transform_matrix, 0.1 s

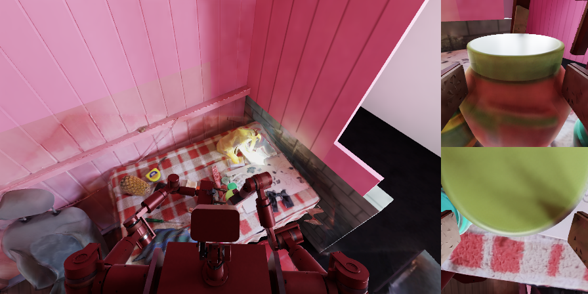R 421 -95 137, 17 12 -98, 59 -81 0, 74. L 458 -23 118, -7 -99 -9, -100 7 -1, 66. Camera -80 -17 1224, 63 2 -78, 3 -100 0
right matrix: 0.787 0.592 0.172 0.421 0.580 -0.806 0.122 -0.095 0.211 0.004 -0.977 0.137; gripper: 0.074
left matrix: -0.013 -0.997 -0.072 0.458 -0.093 0.073 -0.993 -0.023 0.996 -0.006 -0.093 0.118; gripper: 0.066

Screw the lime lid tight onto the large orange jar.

right matrix: 0.786 0.597 0.161 0.416 0.585 -0.803 0.118 -0.098 0.199 0.001 -0.980 0.141
left matrix: -0.014 -0.997 -0.081 0.458 -0.101 0.082 -0.991 -0.023 0.995 -0.006 -0.102 0.120; gripper: 0.074
